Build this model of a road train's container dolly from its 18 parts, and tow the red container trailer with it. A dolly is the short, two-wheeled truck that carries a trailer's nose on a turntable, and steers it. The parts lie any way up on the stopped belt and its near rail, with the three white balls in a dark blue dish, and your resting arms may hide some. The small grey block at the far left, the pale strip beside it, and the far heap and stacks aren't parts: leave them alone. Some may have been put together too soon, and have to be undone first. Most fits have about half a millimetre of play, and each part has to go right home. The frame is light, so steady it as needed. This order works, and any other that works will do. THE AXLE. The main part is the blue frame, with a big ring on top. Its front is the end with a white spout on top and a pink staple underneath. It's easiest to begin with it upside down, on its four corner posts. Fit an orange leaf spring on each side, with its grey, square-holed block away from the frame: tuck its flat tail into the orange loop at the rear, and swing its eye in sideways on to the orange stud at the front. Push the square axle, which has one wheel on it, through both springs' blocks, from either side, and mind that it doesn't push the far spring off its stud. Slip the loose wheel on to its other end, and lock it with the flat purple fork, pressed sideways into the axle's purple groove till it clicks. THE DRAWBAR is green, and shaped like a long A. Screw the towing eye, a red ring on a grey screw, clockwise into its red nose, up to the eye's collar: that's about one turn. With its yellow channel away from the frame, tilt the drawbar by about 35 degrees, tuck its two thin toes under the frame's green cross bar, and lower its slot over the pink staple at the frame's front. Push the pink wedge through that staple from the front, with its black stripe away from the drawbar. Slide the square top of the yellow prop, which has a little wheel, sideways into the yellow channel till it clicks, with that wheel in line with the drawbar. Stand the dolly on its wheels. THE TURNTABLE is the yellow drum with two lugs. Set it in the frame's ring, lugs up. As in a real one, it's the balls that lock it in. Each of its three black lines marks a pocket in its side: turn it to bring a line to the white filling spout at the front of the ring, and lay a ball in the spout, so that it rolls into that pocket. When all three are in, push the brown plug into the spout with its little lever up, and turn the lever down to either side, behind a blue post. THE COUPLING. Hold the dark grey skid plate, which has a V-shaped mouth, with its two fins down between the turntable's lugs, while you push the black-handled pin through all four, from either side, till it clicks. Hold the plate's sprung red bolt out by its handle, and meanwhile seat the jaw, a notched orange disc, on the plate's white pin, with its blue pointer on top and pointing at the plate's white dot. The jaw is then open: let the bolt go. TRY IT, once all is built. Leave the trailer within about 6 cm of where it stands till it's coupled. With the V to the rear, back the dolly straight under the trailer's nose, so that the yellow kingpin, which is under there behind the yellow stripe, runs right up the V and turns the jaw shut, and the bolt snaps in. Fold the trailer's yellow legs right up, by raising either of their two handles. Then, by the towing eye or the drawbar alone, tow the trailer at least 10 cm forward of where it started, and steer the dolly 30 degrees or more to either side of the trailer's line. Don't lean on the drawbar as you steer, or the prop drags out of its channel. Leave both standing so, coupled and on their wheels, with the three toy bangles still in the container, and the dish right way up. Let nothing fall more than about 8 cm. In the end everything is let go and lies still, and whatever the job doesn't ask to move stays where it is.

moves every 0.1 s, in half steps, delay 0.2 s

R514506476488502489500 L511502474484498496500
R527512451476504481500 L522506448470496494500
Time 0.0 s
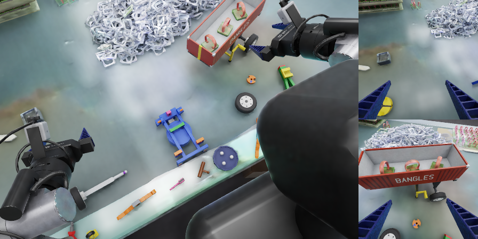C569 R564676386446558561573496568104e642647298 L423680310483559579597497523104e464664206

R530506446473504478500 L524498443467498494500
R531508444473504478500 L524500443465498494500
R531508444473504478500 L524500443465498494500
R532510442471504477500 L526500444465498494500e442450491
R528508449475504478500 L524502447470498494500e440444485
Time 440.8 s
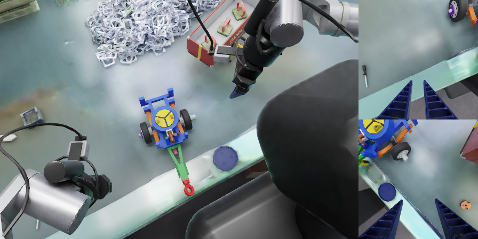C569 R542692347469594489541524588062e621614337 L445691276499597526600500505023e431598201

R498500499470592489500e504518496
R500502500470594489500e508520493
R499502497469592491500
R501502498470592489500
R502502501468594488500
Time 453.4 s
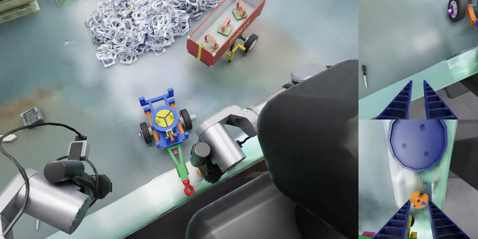C569 R519728291499600499547500412033e581651324 L445691276499597526600500505023e430598202

hold
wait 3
R502504501503500499490
R502510501
R502508501
R501508503
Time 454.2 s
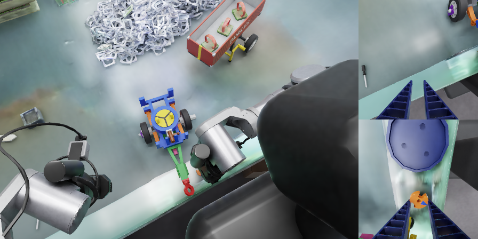C569 R519729291499600500547501412033e581651323 L445691276499597526600500505023e430598202

R500510500
R500510500
R500504500
hold
hold
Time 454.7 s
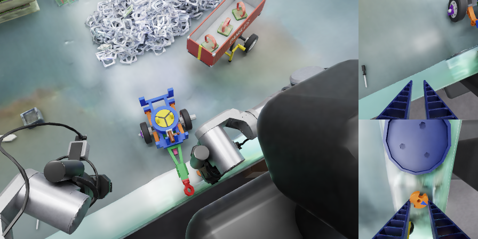C569 R519731291499600500547501412033e581652323 L445691276499597526600500505023e430598202

hold
R500500500501498498514
R500500500501498498512
R502500501500500500509
hold
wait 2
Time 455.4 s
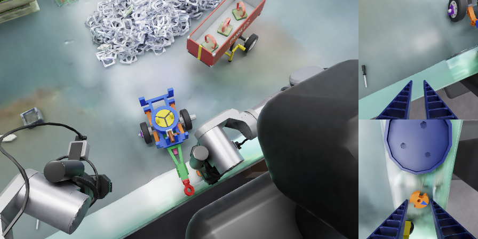C569 R519731291499600500548501412043e581652323 L445691276499597526600500505023e430598202

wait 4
R500482500
R500466500
R495456502
R495454502
R520468517501502503540
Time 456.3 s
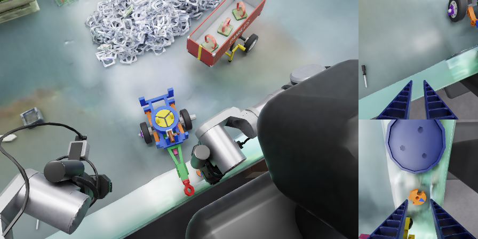C569 R520726290500600500548500412043e583650325 L445691276499597526600500505023e430598202

R546484532501504503540
R562494536500506500540
R537494521500504500527
R538492522500504500515
R550492530499506502505e561474517
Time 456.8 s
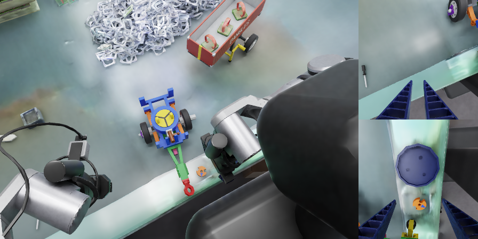C569 R530722296500600501545501411098e592646329 L445691276499597526600500505023e430598202

R561492535499506502500
R538494522
R538494522500504500500
R551492528500506500500
R562492536500506500500
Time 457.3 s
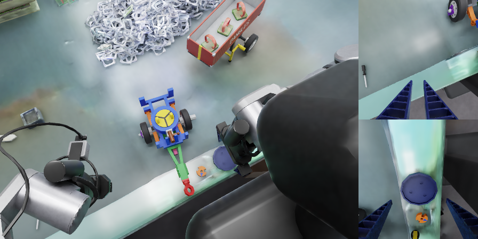C569 R542720303500600500541500409103e606641331 L445691276499597526600500505023e430598202

R538494522
R537494523502504501500e550482490
R550492530499506502500e564472485
R562494536500508500500
R539494524
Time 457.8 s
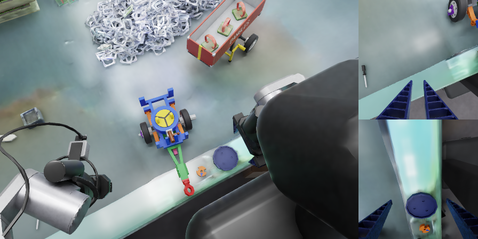C569 R556719311500600500536500407103e621633330 L445691276499597526600500505023e430598202

R538494522499504502500
R549492532501506503500
R563494539503508499500
R538494522
R539494524500504500500
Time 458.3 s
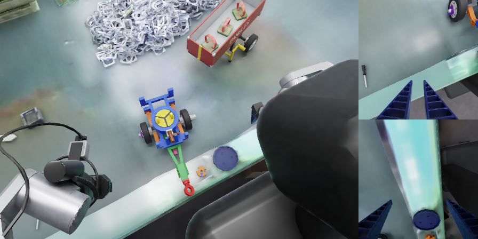C569 R570718318500600500531500405103e634622327 L445691276499597526600500505023e430598202

R549494532499504502500
R564494541502506501500
R542496528
R542496528501506498500e521472481
R551494532500506500500e522462478
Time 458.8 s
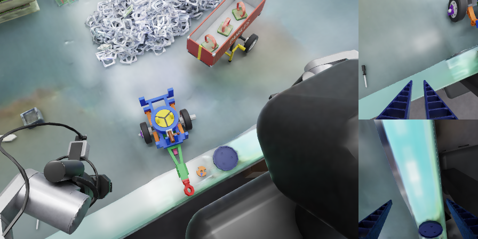C569 R582716325500600500528500404103e643610323 L445691276499597526600500505023e430598202

R564492541503508499500
R542494528
R542496528500504500500
R551494532499506502500
R568494543503508499500
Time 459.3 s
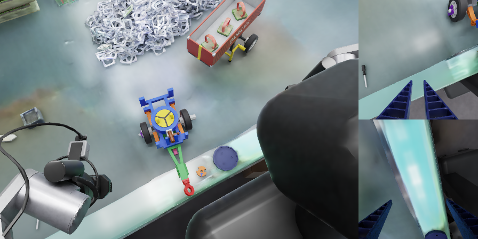C569 R594715331499600499524499403103e647601319 L445691276499597526600500505023e430598202

R545498527
R545498527501504498500
R554494532500506500500
R569494541501508498500
R546496528
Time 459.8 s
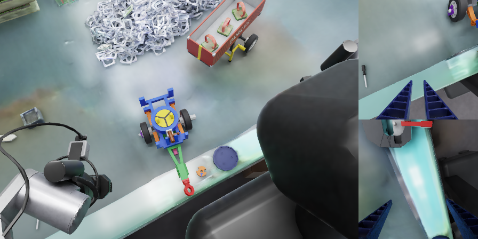C569 R607714339499600500519500402103e648593316 L445691276499597526600500505023e430598202

R545496527501506498500
R554494532500506500500
R565494540503506499500
R548496529503506499500
R538498522
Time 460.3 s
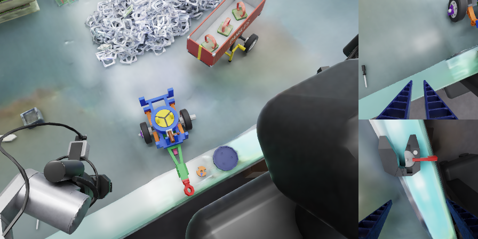C569 R621712347499600500514500401103e648589315 L445691276499597526600500505023e430598202

R534498522501504498500
R534496522
R526498515
R523498512500502500500
R518498509
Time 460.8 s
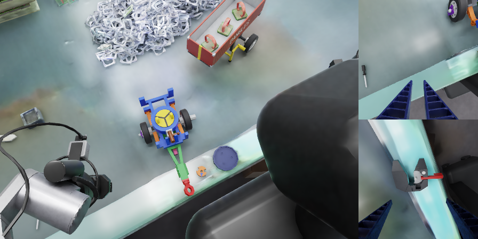C569 R629712351500600500511500401103e648589314 L445691276499597526600500505023e430598202

R514498507
R512500508
R512500508500502500500
R512500508
R511500505
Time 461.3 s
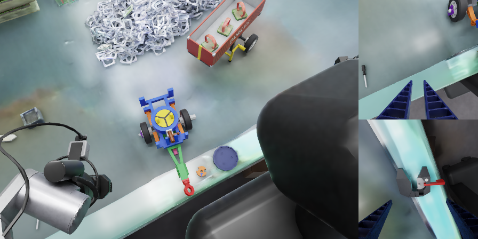C569 R633711353500600500510500400103e648589314 L445691276499597526600500505023e430598202

R505500503
hold
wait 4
Re504506497
Re509516491
Re519528480
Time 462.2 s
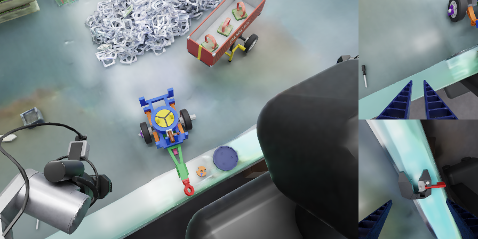C569 R634711354500600500510500400103e649590313 L445691276499597526600500505023e430598202

Re531542464
R506498501e538556452
R512494504e540566444
R514492507504506497500e533568443
R510492507503506499500e521560454
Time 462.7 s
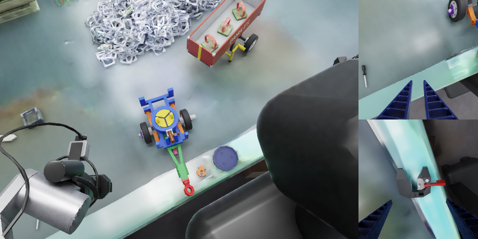C569 R633712353500600499512499401103e653599308 L445691276499597526600500505023e430598202

R505492507e514558464
R508492506e509560464
R510492507e504562466
R512492506e498562468
R510494507e493568470
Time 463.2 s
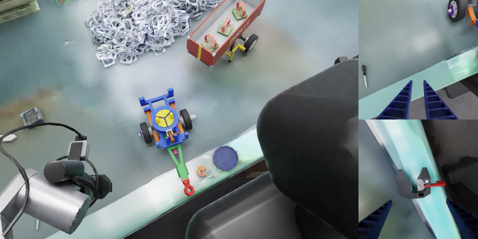C569 R633712353500600498510498401103e657614299 L445691276499597526600500505023e430598202

R509496505
R506498501
R507498499
R505500498
hold
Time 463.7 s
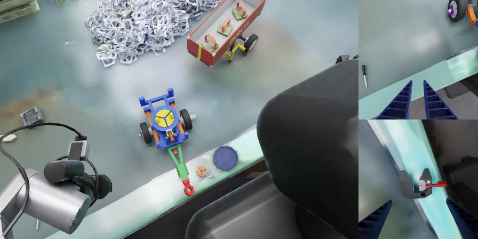C569 R634711354500600500509500400103e657621296 L445691276499597526600500505023e430598202

hold
hold
hold
hold
hold
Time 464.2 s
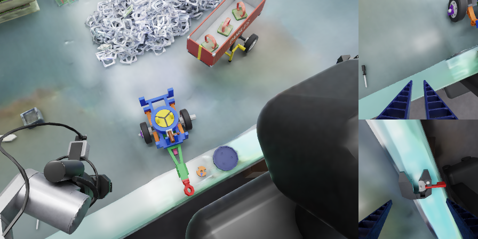C569 R634711354500600500509500400103e656623295 L445691276499597526600500505023e430598202

hold
R491508500501498489500
R481516502505494478500
R480512499503494486500
R482510495499494488500
R487512498500496482500
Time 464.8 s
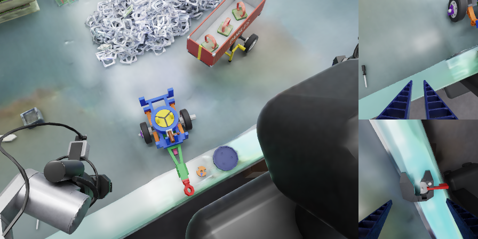C569 R632713355510600502511501401103e655624298 L445691276499597526600500505023e430598202

R480512499501494485500
R487506498502496492500
R492506498501498494500
R492508498500498491500
R487508498501498489500
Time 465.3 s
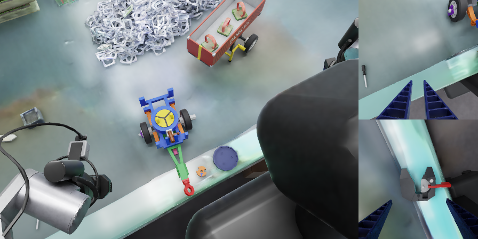C569 R630715355521598504513501401103e653626302 L445691276499597526600500505023e430598202

R487508498501496489500
R486510497500496491500
R490506497
R495502497
hold
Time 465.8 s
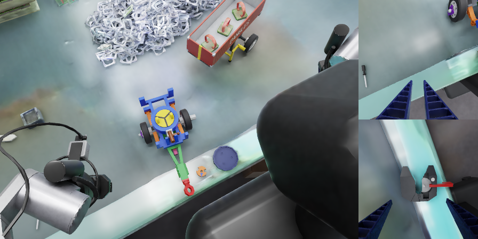C569 R628717355529596505515501401103e651629304 L445691276499597526600500505023e430598202

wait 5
R506518501
R508532502
R507530499
R506524501
R508522502
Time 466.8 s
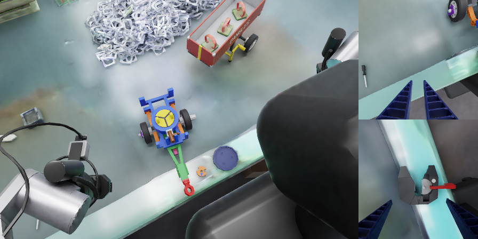C569 R629722355529596505515500401103e650631304 L445691276499597526600500505023e430598202

R506520501498498499500
R504514502
R502512501
R504514500
R504514500
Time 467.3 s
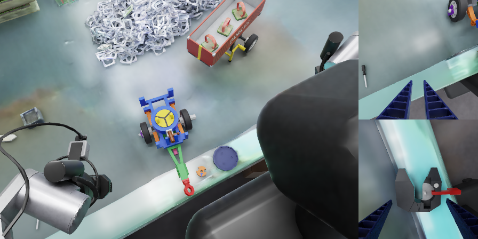C569 R630726355529595505516500401103e649633304 L445691276499597526600500505023e430598202

R504514502
R502508501
hold
hold
hold
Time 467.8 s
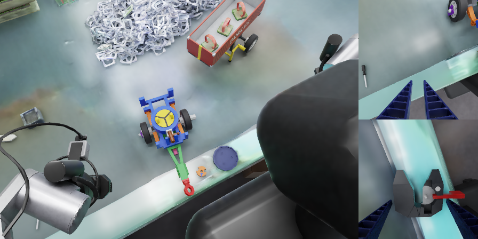C569 R631728355529596505516500401103e648634304 L445691276499597526600500505023e430598202

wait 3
R500502500500500500460
R500502500500500500460
R500500500500500500460
R500500500500500500460
R500500500500500500460
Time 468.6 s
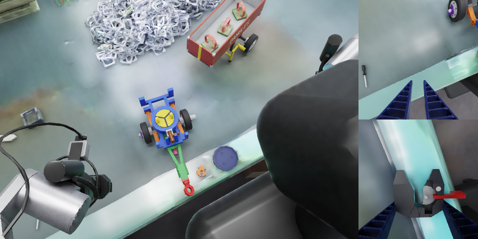C569 R631728355529596505516500401080e648634304 L445691276499597526600500505023e431598201

R500500500500500500460
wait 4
R496470500 L518508509509500487500
R493440501499498502490 L533518519519500476500
R495454506 L517516506512498486500
R472476497499490502490 L513512502508498488500
